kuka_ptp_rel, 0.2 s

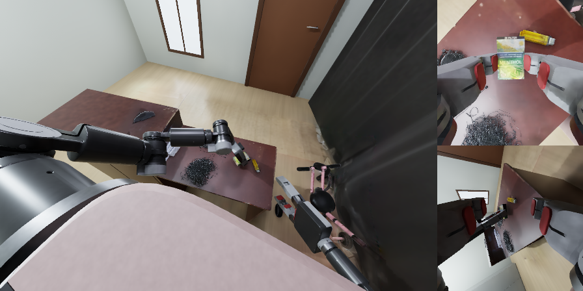R joints -127 86 -132 118 -17 -27 -95, 414 -124 133, 67 56 -50, -38 -32 -87, 106. L joints -122 -103 149 -53 -13 60 -23, 537 118 40, 31 -21 -93, -59 -81 -1, 58. Torso joints 206. Base. Head 28 55. Camera 70 39 834, 51 26 -82, 47 -88 0

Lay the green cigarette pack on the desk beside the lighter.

R: GRIP(105.7)
L: PTP_REL {A1 1.22, A2 -2.35, A3 -2.45, A4 5.04, A5 2.01, A6 -3.40, A7 1.39}
L: GRIP(57.9)
